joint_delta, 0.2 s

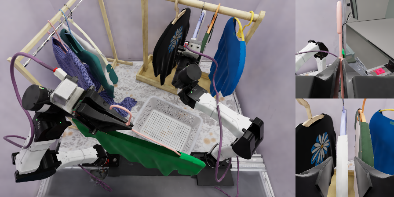R joints 45 84 79 33 63 -23, 377 -141 464, 92 -33 21, -33 -94 -3, 41. L joints -58 54 98 -16 48 -22, -30 87 607, -32 -89 31, -94 34 -1, 5. Camera -177 31 961, 52 2 -85, 2 -100 -1

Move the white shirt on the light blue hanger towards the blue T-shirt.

R476516475511471521501 L500500500500500500495
